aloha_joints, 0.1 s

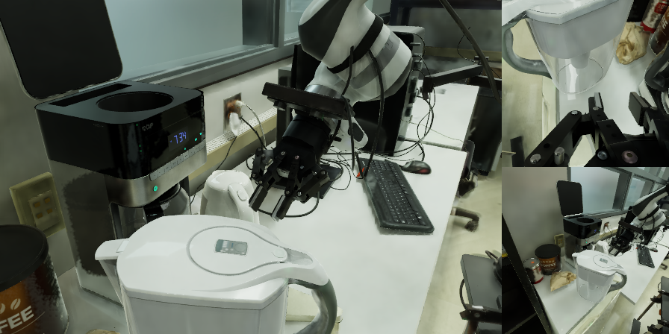R joints -15 10 0 -128 64 120 50, 561 28 335, 26 73 -63, 95 -31 4, 38. Camera 407 512 654, 31 -84 -44, -94 -35 0
[-0.257, 0.171, 0.005, -2.238, 1.111, 2.101, 0.866, 0.43]

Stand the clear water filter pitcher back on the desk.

[-0.250, 0.094, 0.009, -2.277, 0.954, 2.005, 0.829, 0.43]
